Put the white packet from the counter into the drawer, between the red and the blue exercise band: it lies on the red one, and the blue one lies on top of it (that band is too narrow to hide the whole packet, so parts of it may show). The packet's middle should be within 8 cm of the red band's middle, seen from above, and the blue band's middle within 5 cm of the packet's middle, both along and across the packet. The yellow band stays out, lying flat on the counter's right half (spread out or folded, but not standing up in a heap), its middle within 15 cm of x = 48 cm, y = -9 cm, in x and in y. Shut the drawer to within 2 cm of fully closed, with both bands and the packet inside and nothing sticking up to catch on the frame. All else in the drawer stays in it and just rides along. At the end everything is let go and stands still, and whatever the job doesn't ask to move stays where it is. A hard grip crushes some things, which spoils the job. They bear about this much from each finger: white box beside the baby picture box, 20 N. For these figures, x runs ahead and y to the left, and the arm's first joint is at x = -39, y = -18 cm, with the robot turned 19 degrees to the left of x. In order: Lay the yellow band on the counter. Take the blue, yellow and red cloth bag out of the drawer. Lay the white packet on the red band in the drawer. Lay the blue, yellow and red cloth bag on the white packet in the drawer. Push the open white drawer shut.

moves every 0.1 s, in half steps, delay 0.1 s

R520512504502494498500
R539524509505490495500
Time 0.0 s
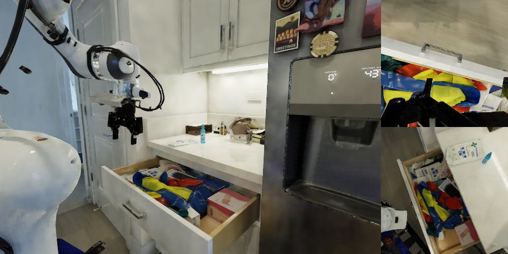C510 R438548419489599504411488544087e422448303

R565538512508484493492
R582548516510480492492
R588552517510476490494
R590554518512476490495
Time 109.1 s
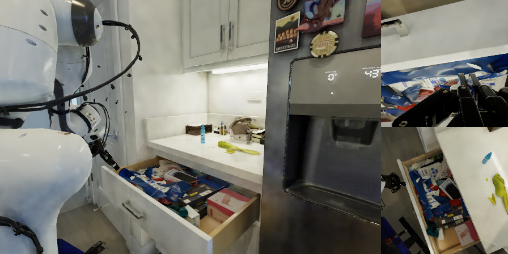C510 R412590457548582531444501583009e422459358

R483550431513462488492
R483544445510468492493
R488562450505476497500
R492574461502482500500
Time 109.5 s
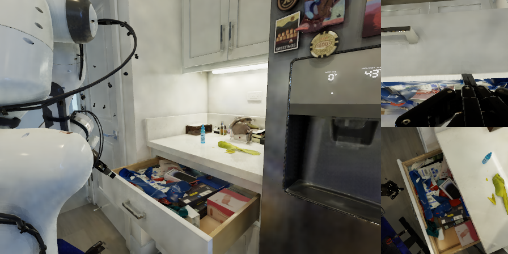C510 R411595450550576542434502575001e420459357

R494574472501486504500
R497582479499490506498
R497582485496492507498
R494576489496492507498
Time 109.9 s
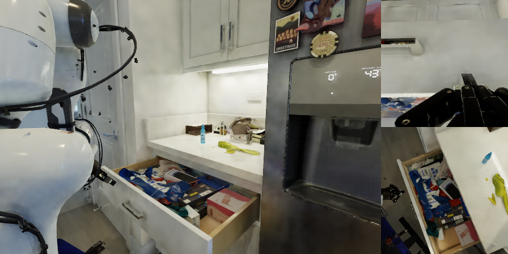C510 R413603448550574545432501573001e419461360

R491570494496492507498
R488560497496492507498
R484548498496492507498
R484542497496492507498
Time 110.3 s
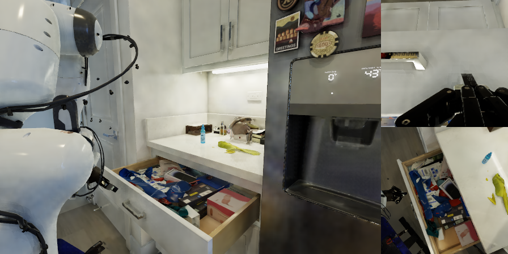C510 R415610448550574545432501573001e419464364

R484540497496492507498
R485540495496492507498
R485542495496492507498
R485544495496492507498
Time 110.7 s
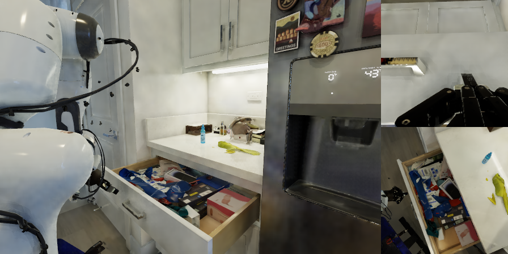C510 R415612448550574545432501573001e419466366

R485542495496492507498
R483536494496492507498
R483530494496492507498
R481524492496492507498
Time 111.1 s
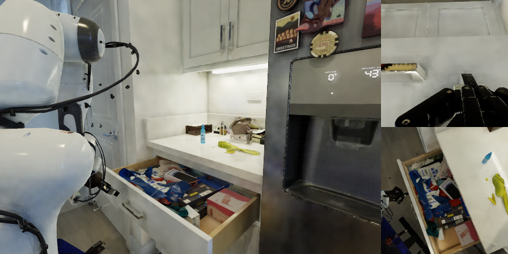C510 R416615448550574545432501573001e419467368

R481522492496492507498
R481522492496492507498
R483522492496492507498
R488520491495494505498
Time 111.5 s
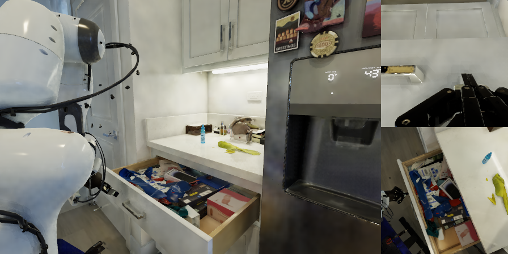C510 R414616448548575546430500572001e419468368

R493514492
R495508495
hold
hold
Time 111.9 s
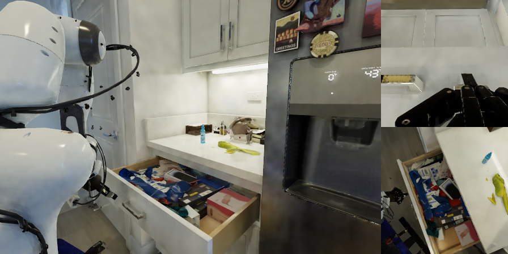C510 R413618447546577545429501571001e419468369

hold
R502496502
R502496502
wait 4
R510498508
R521498517
R527498526
R532500530
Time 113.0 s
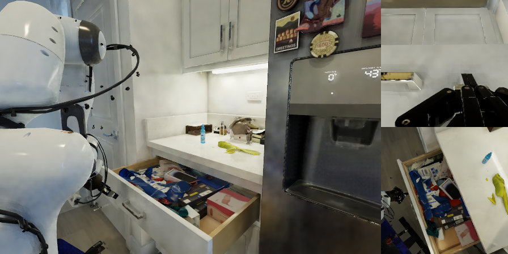C510 R415617449546576545429501571001e419468369

R533504534
R537508537
R548508550
R569508568
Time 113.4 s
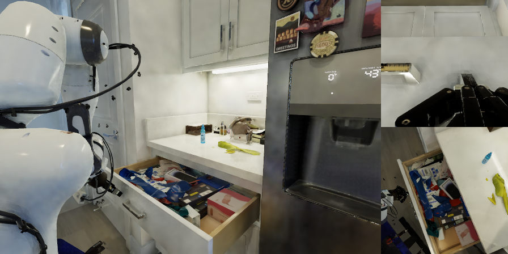C510 R418617452545577545429500570001e421469370

R568506564
R579506577
R584506582
R571506569
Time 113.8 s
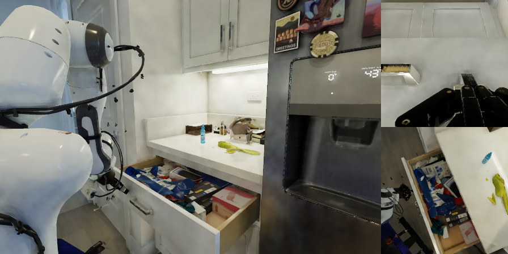C510 R425617460545577545429500570001e424471373

R574506572
R578506573
R564506561
R569506567
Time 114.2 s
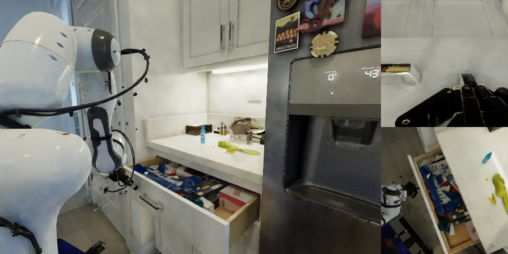C510 R434617468545577545429500570001e427474376

R574508572
R565508559
R571508567
R576508572
